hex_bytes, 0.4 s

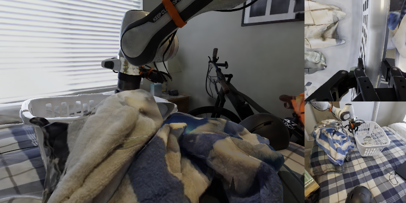R -95 235 652, -16 98 11, 58 18 -79, 32. Camera 484, 0 25 97, 100 -1 0

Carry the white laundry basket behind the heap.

76B81781980780480DFFB
